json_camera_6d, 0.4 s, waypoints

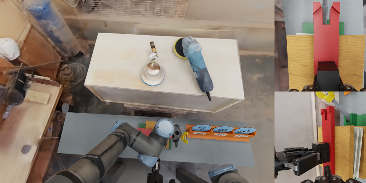R 103 333 776, 15 -62 77, -5 77 63, 0. L 121 251 858, 3 35 94, -13 93 -34, 32. Camera 1770, -3 -35 -94
{"right": {"position": [0.103, 0.333, 0.776], "rotation": [0.988, 0.132, -0.085, -0.049, 0.772, 0.634], "gripper": 0.000}, "left": {"position": [0.121, 0.251, 0.858], "rotation": [0.991, 0.110, -0.078, -0.131, 0.930, -0.344], "gripper": 0.032}}

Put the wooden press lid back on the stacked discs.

{"right": {"position": [0.103, 0.333, 0.776], "rotation": [0.988, 0.133, -0.084, -0.050, 0.770, 0.636], "gripper": 0.000}, "left": {"position": [0.120, 0.251, 0.853], "rotation": [0.991, 0.111, -0.075, -0.131, 0.929, -0.347], "gripper": 0.042}}
